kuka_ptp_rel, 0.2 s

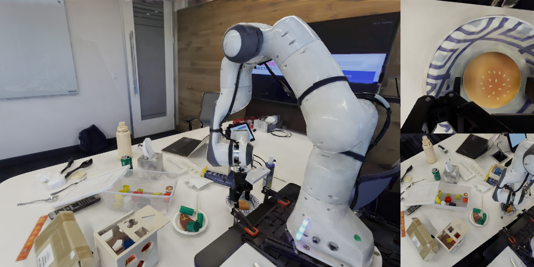R joints 1 42 -7 -145 53 175 -59, 313 -112 51, -17 0 -98, -1 100 0, 78. Camera -98 560 650, 68 -65 -33, -68 -73 3

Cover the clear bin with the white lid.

PTP_REL {A1 3.39, A2 -2.71, A3 -3.27, A4 -1.45, A5 -1.15, A6 -2.28, A7 1.58}
GRIP(78.6)
